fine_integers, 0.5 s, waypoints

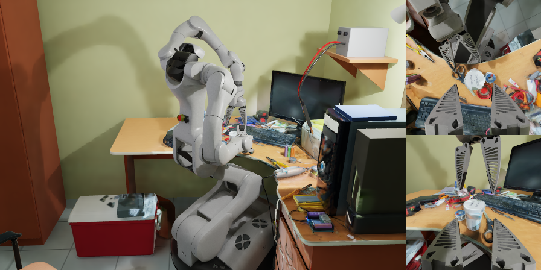R 112 63 75, 56 76 -34, 81 -59 1, 96. L 151 119 156, 1 1 -100, -49 87 0, 101. Base. Camera -1291 -1383 848, 58 74 -34, 78 -62 0
11244,6328,7465,-19733,-10069,-13951,9641,15073,11930,15622,-7899,30236,63,10062,0,0,0

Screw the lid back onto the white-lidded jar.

11028,6273,7450,-19721,-10076,-13926,9774,15058,11950,15610,-7888,30241,67,10151,0,0,0
